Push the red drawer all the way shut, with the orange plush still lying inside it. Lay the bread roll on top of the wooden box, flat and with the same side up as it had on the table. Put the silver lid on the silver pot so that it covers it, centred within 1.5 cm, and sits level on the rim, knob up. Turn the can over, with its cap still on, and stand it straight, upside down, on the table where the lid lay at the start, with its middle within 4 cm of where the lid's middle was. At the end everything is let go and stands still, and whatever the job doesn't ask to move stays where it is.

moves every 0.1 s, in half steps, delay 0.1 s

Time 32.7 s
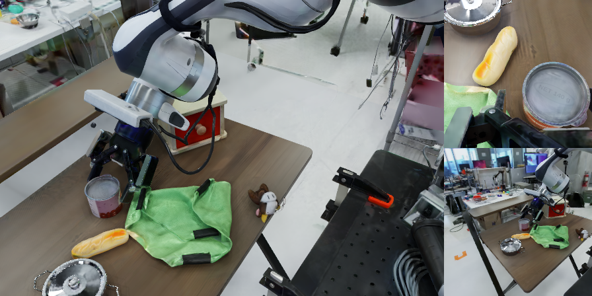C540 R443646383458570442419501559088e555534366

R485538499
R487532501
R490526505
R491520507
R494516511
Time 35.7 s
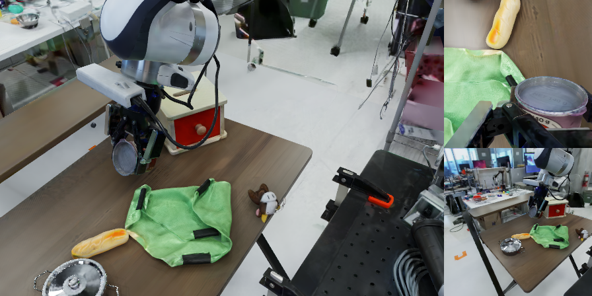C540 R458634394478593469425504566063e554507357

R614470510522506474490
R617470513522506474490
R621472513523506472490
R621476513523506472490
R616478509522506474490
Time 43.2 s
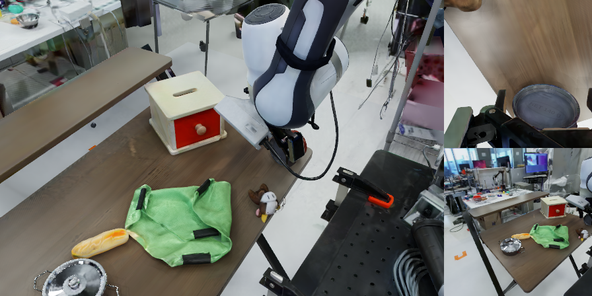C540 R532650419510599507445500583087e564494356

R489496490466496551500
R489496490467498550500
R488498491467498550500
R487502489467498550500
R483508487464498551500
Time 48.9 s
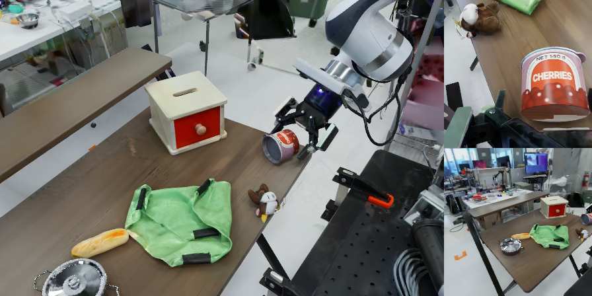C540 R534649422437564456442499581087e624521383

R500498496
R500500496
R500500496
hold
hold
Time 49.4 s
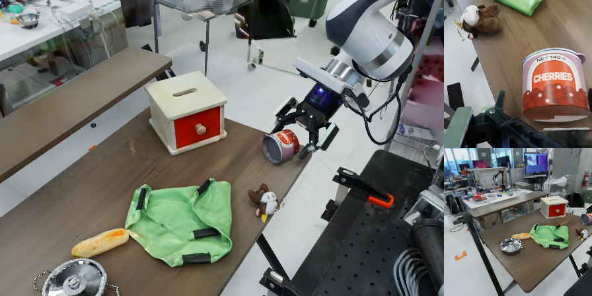C540 R534648422438564455442500581087e624520383

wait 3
R492500504
R484502503
R484502503
R486502503
R488502504
R488504504
R490504505500500500460
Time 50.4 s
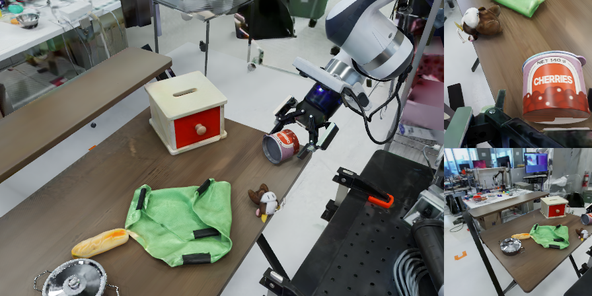C540 R534648421437564455442500581087e624520383

R490504505500500500460
R490504505500500500460
R492504505500500500460
R495504507502500501460
R497504508502502501460
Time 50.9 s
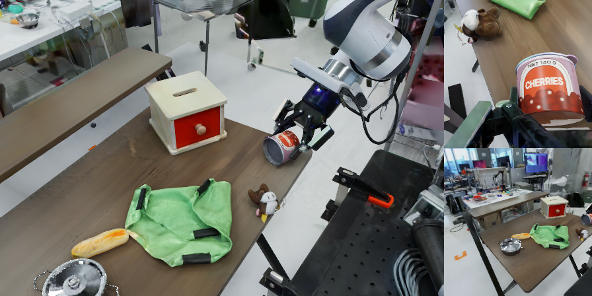C540 R533648421438564455441501581064e624520383

R500504506502502501460
R500504506500502500460
R499504504
R499504502
R500504500
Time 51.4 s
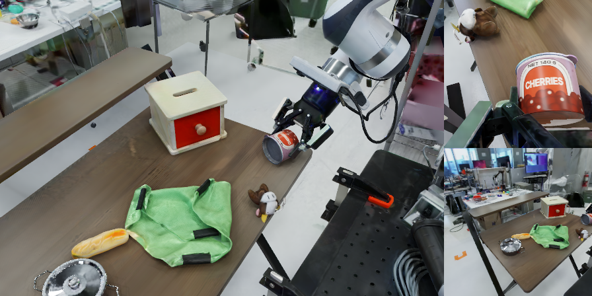C540 R533648422438564455442500581064e623519383

R500504500
R500486500509500488490
R502468501518500475490
R503466497527500463490
R507466488533496452490
R515468478534494449490
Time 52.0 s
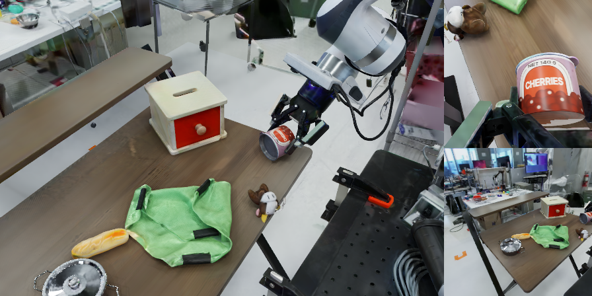C540 R530647425444574463444499583064e617514382

R520472473535494447490
R527476474535496447490
R531478473535498447490
R531480475534498449490
R530480477533498450490
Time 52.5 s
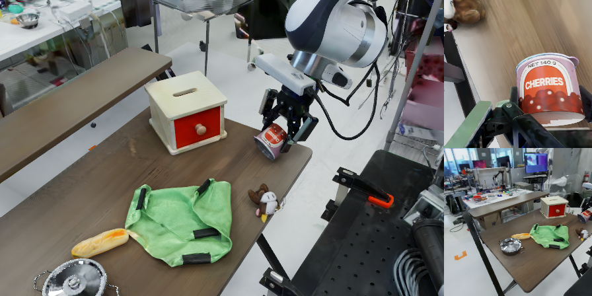C540 R529646423470593480443499582064e598499375

R527480478533498450490
R527482480533498452490
R524482481534498453490
R522484480534500455490
R522488480534500455490
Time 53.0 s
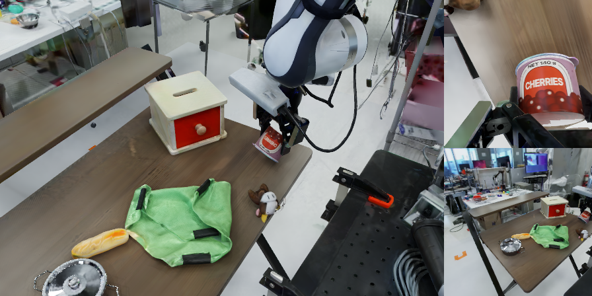C540 R530645422500600500442500581064e575492362

R520492482531500456490
R521496482531500456490
R523500485529500455490
R528508487530500454490
R530514494528500453490
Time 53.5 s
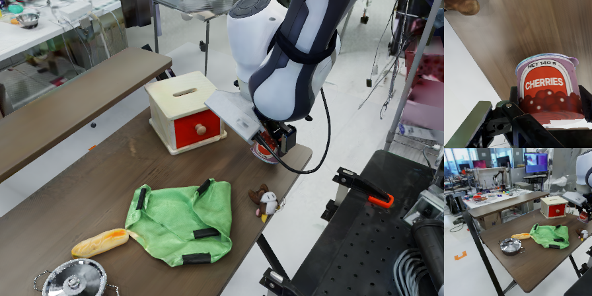C540 R530644419525595521442498581064e555493346

R529518502531500452490
R526520510531500452490
R525522513527500455490
R524522515526500458490
R523522517517500470490
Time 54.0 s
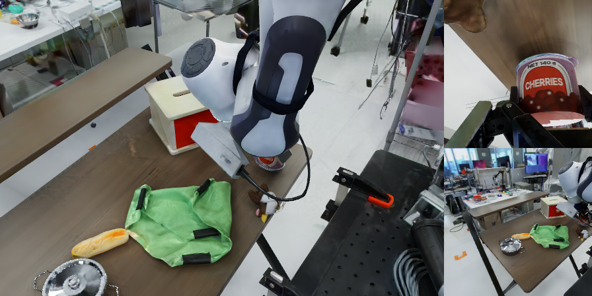C540 R531646418548580536442498581064e542501333

R525520518510500480490
R526514516503500486490
R529506515500500489490
R528504510499500491490
R528506504498500493490
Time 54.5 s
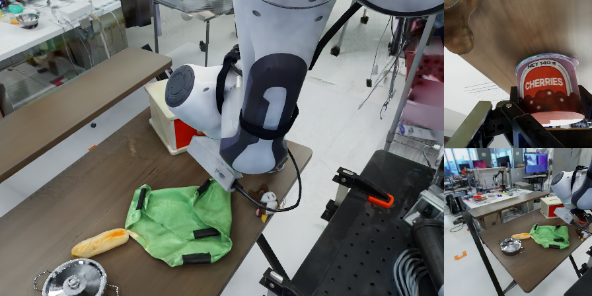C540 R531647420552575541441497581064e537507330

R527506502498500493490
R522506499498502495490
R515504499
R510506497
R504506495
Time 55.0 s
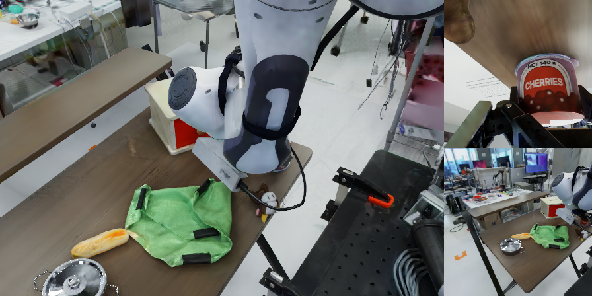C540 R534647421555573541441499581064e537507331

R500506494
R498504493
R498504493
R498504493
R498504493
R498504493
R498504493
R498504493
R498504493
R496504492497498501524
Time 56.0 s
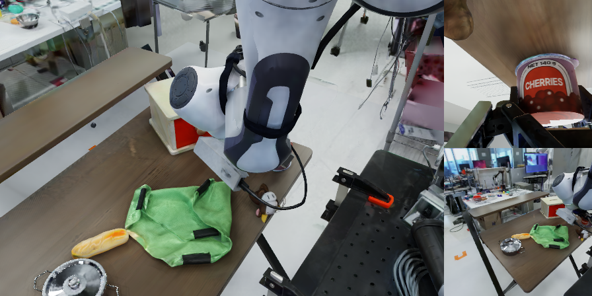C540 R534648421555573540442499581064e538507331

R496504492497498501524
R496504492497500501524
R499500497500500500517
R502492507502500501508
R503490510
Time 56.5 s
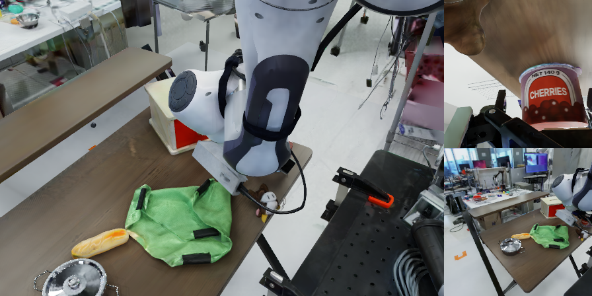C540 R534649419554574539441500581087e538508332

R503490510
R502492507
R500492504
R497494501
R496496499
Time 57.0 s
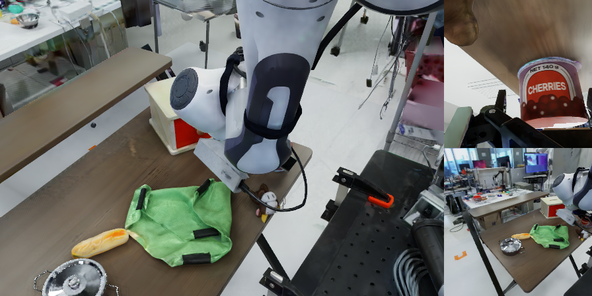C540 R534648420555574539442500581087e538507332

R494498498
R478460483
R462424471
R444416456493502508493
R437420440486504514493
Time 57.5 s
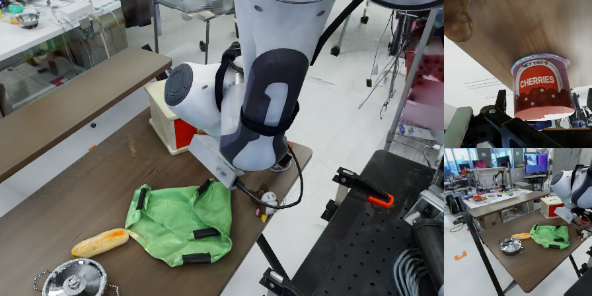C540 R528642419552574541441497581086e539504330

R451442443484506515495
R452466440482506515500
R449484436482506513500
R442496432483504511500
R436502431483504511495
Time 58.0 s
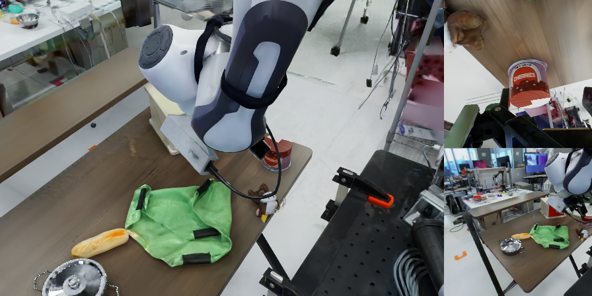C540 R515635410544583535443495582080e543495326

R431502434484504509495
R429500439484504509495
R423498444485504512500
R420498445484506513500
R424500446482506513500
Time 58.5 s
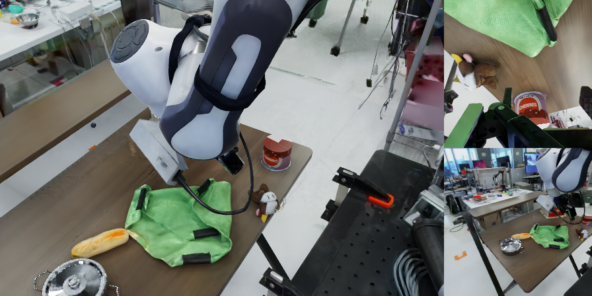C540 R501635398536589529444495583075e543494325

R422500446482506513494
R422502446482504513494
R424502446482504513500
R423502444482504515500
R420502445482504515500
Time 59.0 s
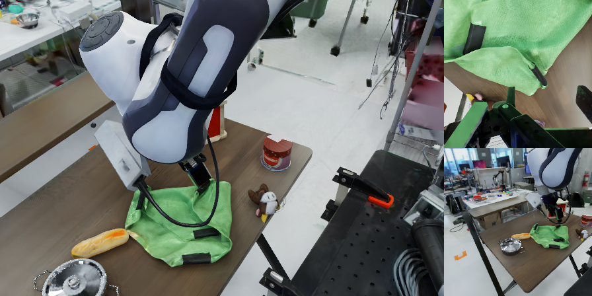C540 R486635388526594522446495584069e543494325

R421504447482504515500
R419504447482504515495
R417508448481504516495
R417510448483504517500
R414514449483504517500
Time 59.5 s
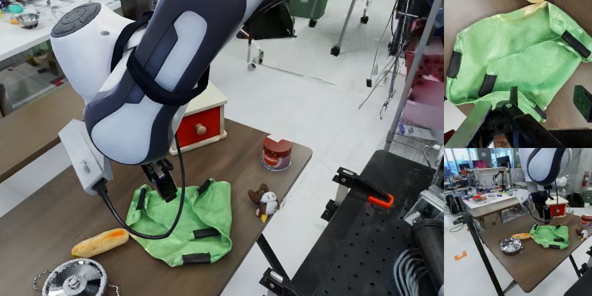C540 R471633377516598513449497586064e542494325

R412518450483504517500
R415520454486504516500
R433522469487502512500
R441524474490502511494
R448524479490502511494
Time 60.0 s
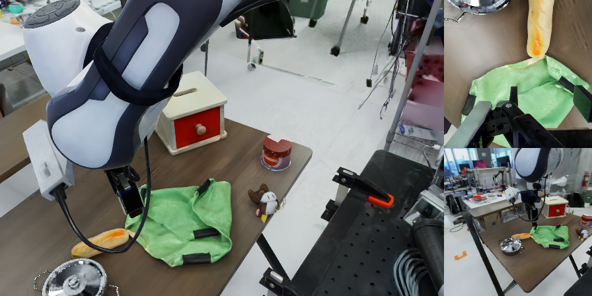C540 R459633369508599507451498587063e541496325

R452522480490502509495
R456522481490502509500
R459520485491502507500
R464520487492502505500
R467520490492500505500
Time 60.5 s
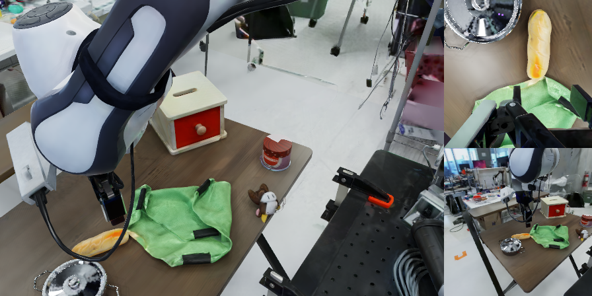C540 R453633365503600504452498587058e540498325

R469520491492500505500
R470520489492500505500
R472520490492502505500
R477520494494502504500
R482520496
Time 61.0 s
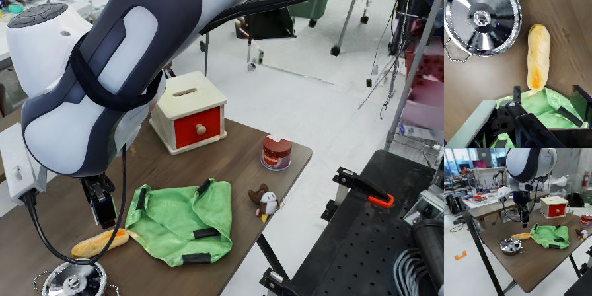C540 R450633363500600502452498588058e540499325

R485520499
R487518500
R488518498
R488518498
R490518498
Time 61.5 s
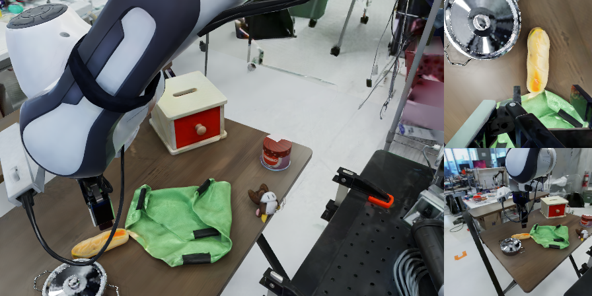C540 R449634363500600502452498588058e540500326

R493514502
R495508502
hold
hold
R501494496
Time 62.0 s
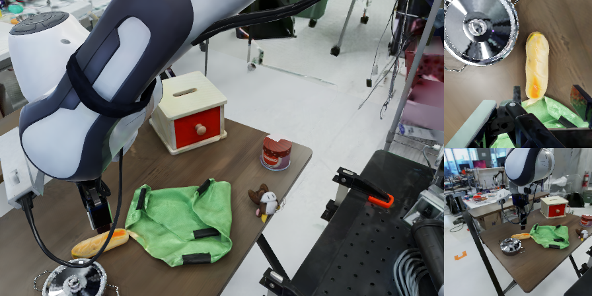C540 R448636363499600500452499588058e539502327

R503496497
R505496498
R505496498
R505496498
R505496498
R505496498
R505496498
R505514498
R503532497
R503548499501502498495
R501564498501504498495
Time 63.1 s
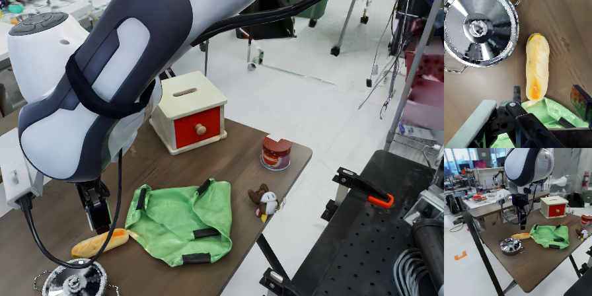C540 R448637363500600500452500588056e538503327

R496566500
R486564503
R482558504
R481554506
R481548506
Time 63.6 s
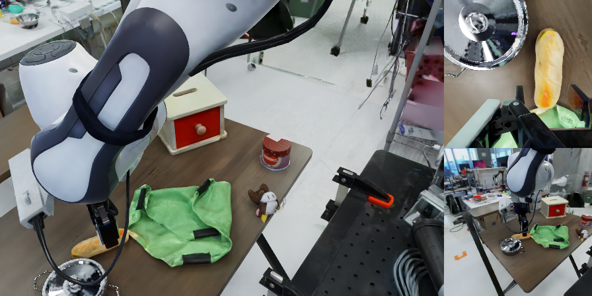C540 R450647362502600499453501588052e536508328

R481544506
R481536506
R481530506
R482522504
R482518504
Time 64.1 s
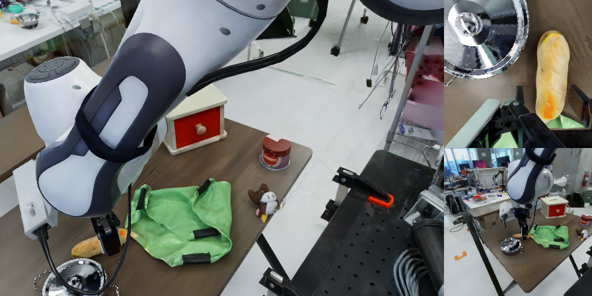C540 R450651362502600500453501588052e535512328

R483514505
R483514505
R486514503500502504460
R486514503500502504460
R488512504501502503460
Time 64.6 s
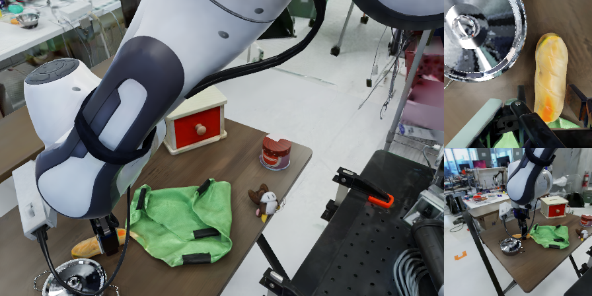C540 R449652362501600500453501588040e535513328

R490510503501502503460
R493506502502502501469
R497506501500502500474
R500506500500502500474
R503506499500500500474
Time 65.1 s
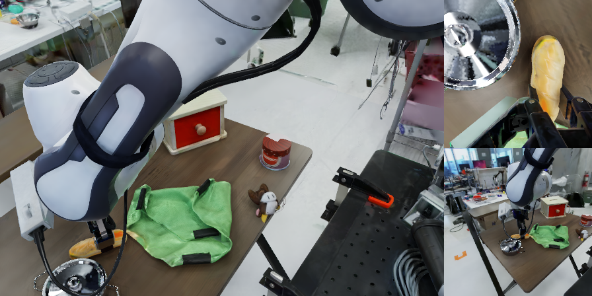C540 R447652363500600500454500589027e535513329

R503506499
R503504499
R503504499
R503504499
R510468514500494500490
R516432532500486500490
R526400557500474500490
R537372578500464500490
R551358587499458497490
R564354586498456493490
